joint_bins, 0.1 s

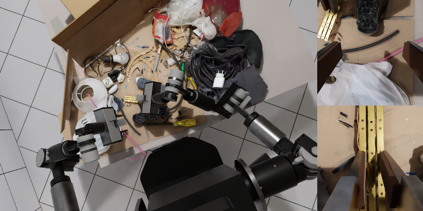R joints 150 -107 -122 -74 32 104 -10, 472 55 37, 22 40 -89, 88 -48 0, 13. L joints -145 -84 143 -120 -70 112 0, 393 160 159, -4 -35 -94, -100 10 1, 60. Camera 318 20 1419, 7 -2 -100, -38 -92 0

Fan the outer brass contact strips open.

128 128 128 128 128 128 128 43 128 128 128 128 128 128 128 207
